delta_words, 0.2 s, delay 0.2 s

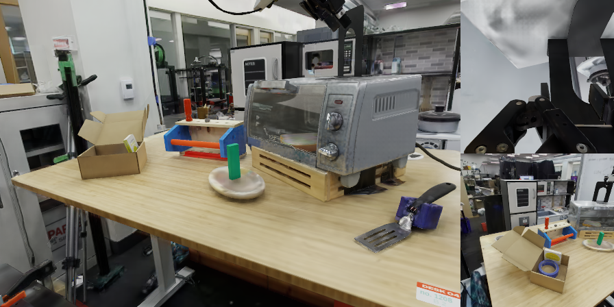R 253 -74 710, 67 74 7, -10 0 99, 45. Camera 296, -2 29 96, 100 7 0

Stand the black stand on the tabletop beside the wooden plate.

R right 4 up 3 near 1 tipaway 0 open 1
